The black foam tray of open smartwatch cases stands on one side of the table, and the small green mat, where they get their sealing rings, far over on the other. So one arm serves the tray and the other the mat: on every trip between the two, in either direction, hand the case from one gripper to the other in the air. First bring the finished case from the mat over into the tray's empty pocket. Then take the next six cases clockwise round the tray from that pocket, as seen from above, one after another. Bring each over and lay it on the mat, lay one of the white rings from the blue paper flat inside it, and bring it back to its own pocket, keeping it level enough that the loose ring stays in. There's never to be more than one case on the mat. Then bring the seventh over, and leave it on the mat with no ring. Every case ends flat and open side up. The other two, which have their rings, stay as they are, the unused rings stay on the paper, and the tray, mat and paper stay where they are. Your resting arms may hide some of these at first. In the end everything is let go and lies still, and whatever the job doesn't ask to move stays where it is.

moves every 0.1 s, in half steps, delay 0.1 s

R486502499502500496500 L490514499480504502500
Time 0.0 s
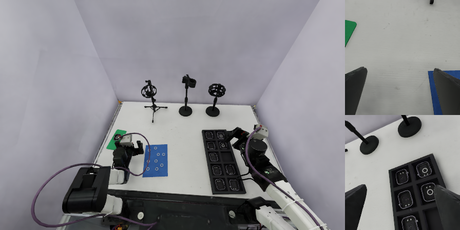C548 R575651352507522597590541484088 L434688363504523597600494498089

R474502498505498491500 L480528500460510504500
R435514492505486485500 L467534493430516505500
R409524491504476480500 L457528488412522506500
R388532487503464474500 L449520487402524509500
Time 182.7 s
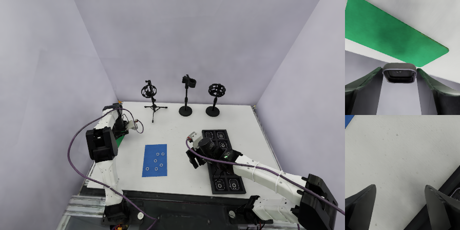C548 R524679334456572554577500563063 L399697378486599500535505406044

L490554481486504501490
L488542483486504501490
L488538483488504501490
L488536483488504501490
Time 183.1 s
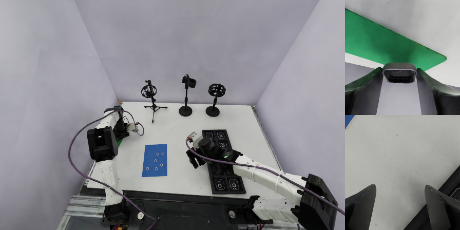C548 R524679334456572554577500563063 L400700377487599499534503406044

L489534485488504503490
L489532485488504503490
L489532485488504503490
L489532485488504503490
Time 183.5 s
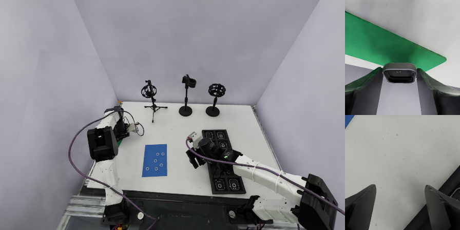C548 R524679334456572554577500563063 L399700377487599498534503406044

L491530485490502501490
L491520489492502501490
L493506495
L492496501
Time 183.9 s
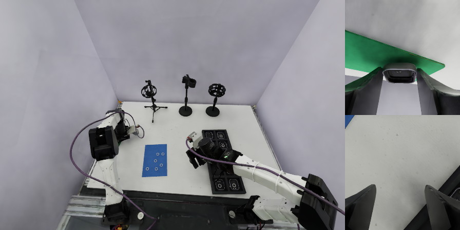C548 R524679334456572554577500563063 L399705375486599493532498405044

L494494501
L498494502
L500494502
L502494504
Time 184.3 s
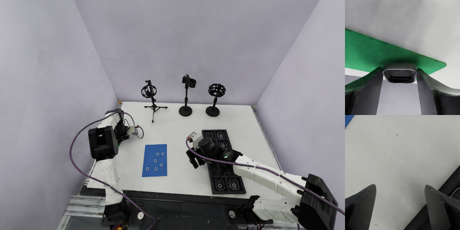C548 R524679334456572554577500563063 L398705375486599493532498405044

L502494504
L502494504
L502494504
L500496504
L500496504
L500496504
L502496504
L500496502
L502496502
L502496502
L502496502
L500484504504498502517
L501472508506500501517
L499472508506500501517
L499474508
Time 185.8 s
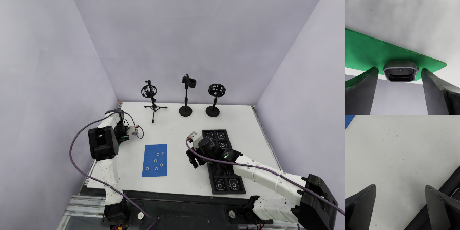C548 R524679334456572554577500563063 L398704376486599494532499405059

L501476506
L500480504
L502470500502500500500
L504460496500500500500
L503448494
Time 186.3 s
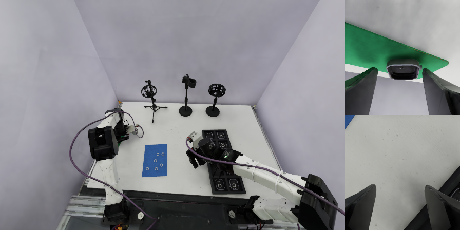C548 R524679334456572554577500563063 L398703377485599495532500405060

L503444488
L514438483498496498500
L524436480500490498500
L561454466507484493467
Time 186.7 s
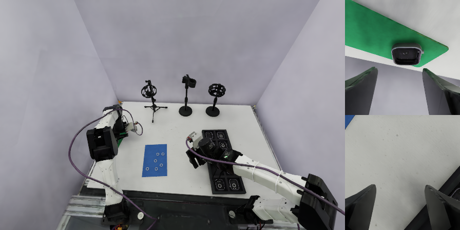C548 R524679334456572554577500563063 L398695377485599497533502406060

L594472455515478489467
L634494429516470476476
L657506423519464466500
L657514419520456460500
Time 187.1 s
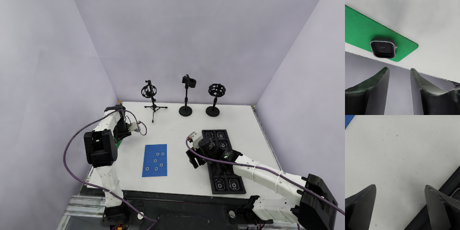C548 R524679334456572554577500563063 L412690366490600500543504410027

L655516415522450458500
L650512413522448458500
L649506415522448458500
L641502418522450460500
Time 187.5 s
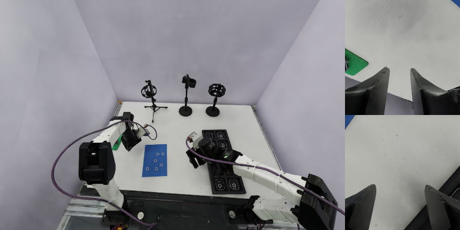C548 R524679334456572554577500563063 L433690350505599510561505421027

L633502419521454464500
L626508426517466468500
L618514436515476470500
L594534455512490477500
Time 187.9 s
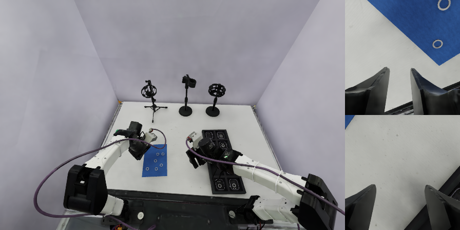C548 R524679334456572554577500563063 L451688337516596523572505431027

L571552467508500483500
L542560478503500490500
L525560484497500494500
L513550491495498494500
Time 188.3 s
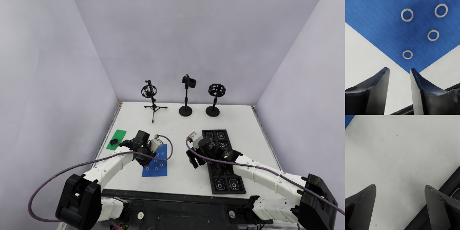C548 R524679334456572554577500563063 L457694331520595525572503431027

L509542493496500496500
L509540491494500497500
L507540487492500499500
L507536487492500499500
